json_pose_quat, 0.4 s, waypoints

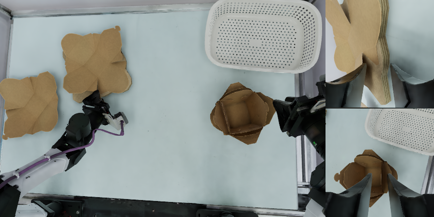R 371 -397 303, 79 32 -52, 26 -95 -18, 27. L 418 154 29, 80 -26 -55, -58 -9 -81, 42. Camera 295 -193 872, 10 13 -99, 2 -99 -13
{"right": {"position": [0.371, -0.397, 0.303], "rotation": [0.141, -0.868, -0.075, -0.469], "gripper": 0.027}, "left": {"position": [0.418, 0.154, 0.029], "rotation": [0.227, -0.608, 0.635, -0.419], "gripper": 0.042}}

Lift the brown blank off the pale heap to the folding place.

{"right": {"rotation": [0.142, -0.871, -0.078, -0.464]}, "left": {"position": [0.424, 0.152, 0.033], "rotation": [0.232, -0.600, 0.642, -0.418]}}
